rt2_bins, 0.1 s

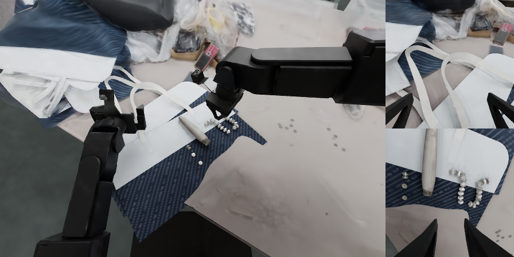R 517 -71 137, 1 -1 -100, 81 -59 1, 36. L 550 225 111, 93 -2 -37, -2 -100 1, 99. Base. Camera 217 24 553, 51 -2 -86, 0 -100 3

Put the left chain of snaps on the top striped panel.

0 127 128 128 128 128 128 159 128 128 128 128 128 128 2 128 128 128
